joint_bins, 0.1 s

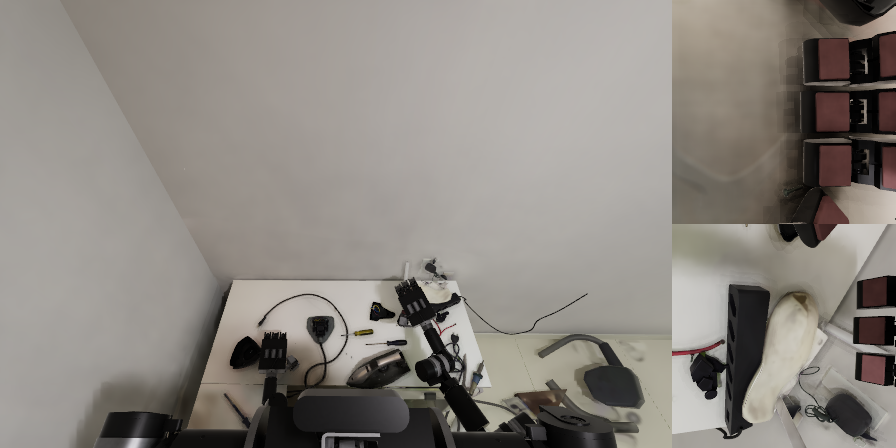R joints 118 -82 -123 -63 -141 14 137, 621 -274 147, 41 72 -57, 89 -45 7, 66, tips -27 91 162, -18 158 184, -23 181 160, -21 200 131. L joints 83 94 112 62 112 -29 70, 449 271 -6, 49 -69 -53, -64 -70 33, 7, tips -16 -101 153, -30 -102 124, -36 -123 102, -37 -141 77. Camera -51 12 1410, 68 2 -73, 1 -100 -2

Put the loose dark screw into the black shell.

128 128 128 128 128 128 128 142 128 128 128 128 128 128 128 128 128 128 128 128 129 128 128 129 128 128 128 13 128 128 128 128 128 128 128 128 128 128 128 128
